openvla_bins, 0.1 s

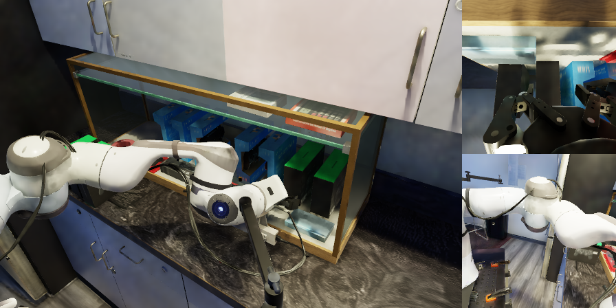R 160 121 1020, 52 0 85, -82 -28 50, 84. Camera 793, -6 -83 -56

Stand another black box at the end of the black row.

128 128 128 128 128 128 244
